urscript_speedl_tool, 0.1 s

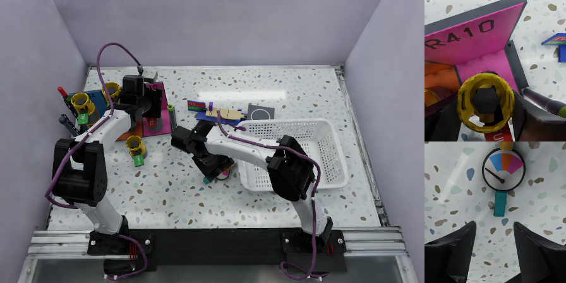R -10 895 387, 24 95 20, 59 2 -81, 47. L -218 847 613, 12 66 74, 99 0 -16, 56. Camera 967, 0 87 49, 100 0 0

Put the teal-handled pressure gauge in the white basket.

speedl(in_tool([0.001, 0.007, 0.006, -0.02, -0.01, -0.04]), a=5) # right
rq_move(116) # right
speedl(in_tool([0.007, -0.008, 0.000, 0.00, 0.00, 0.00]), a=5) # left
rq_move(129) # left
